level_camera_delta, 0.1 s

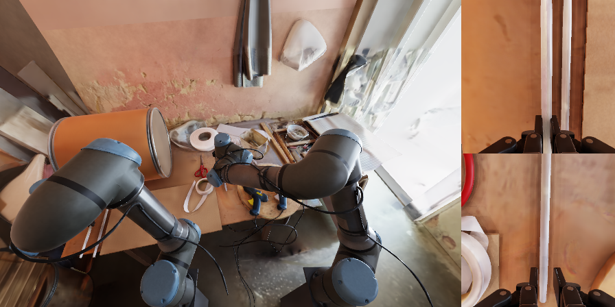R -47 867 617, 1 100 0, 97 0 24, 20. L -681 857 361, 0 100 1, 98 -1 20, 10. Camera 911, -1 72 69, 100 1 0

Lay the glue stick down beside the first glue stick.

R499505500500500500499 L500504501500500500490
